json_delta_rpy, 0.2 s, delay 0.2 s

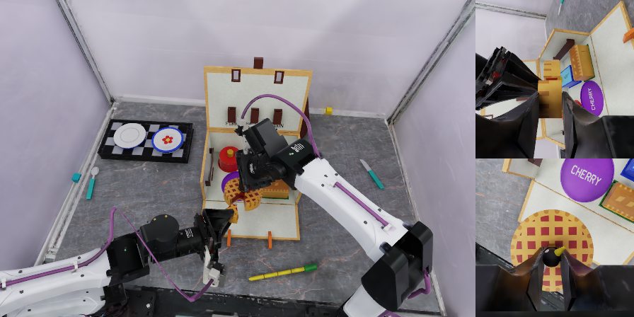R 288 -10 207, 35 42 -83, 46 -86 -24, 20. L 186 21 213, 40 -88 -25, -35 10 -93, 26. Camera -83 -12 884, 55 3 -83, 8 -100 2

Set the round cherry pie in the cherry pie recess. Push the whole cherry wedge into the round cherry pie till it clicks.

{"right": {"grip": 0.00}, "left": {"position": {"x": 3.3, "y": -0.5, "z": -2.1}, "rotation": {"roll": 0.2, "pitch": 0.1, "yaw": -0.1}, "grip": 0.00}}
